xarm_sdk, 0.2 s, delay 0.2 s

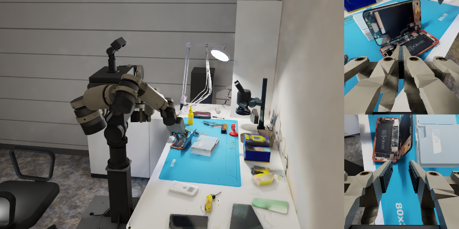R 401 -198 83, 17 55 -82, 96 -29 0, 27. L 375 -9 51, 50 -67 -55, -80 -59 0, 0. Camera 518 -1775 800, -10 93 -34, 99 10 0
right.set_servo_cartesian([401.1, -197.5, 82.8, 179.8, -35.0, 73.3])
right.set_gripper_position(304)
left.set_servo_cartesian([374.7, -9.0, 50.8, -179.7, -56.9, -53.9])
left.set_gripper_position(0)

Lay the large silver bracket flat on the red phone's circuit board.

right.set_servo_cartesian([400.8, -280.2, 123.9, 180.0, -34.8, 72.6])
right.set_gripper_position(849)
left.set_servo_cartesian([428.4, 25.5, 55.7, -183.7, -45.0, -33.5])
left.set_gripper_position(394)
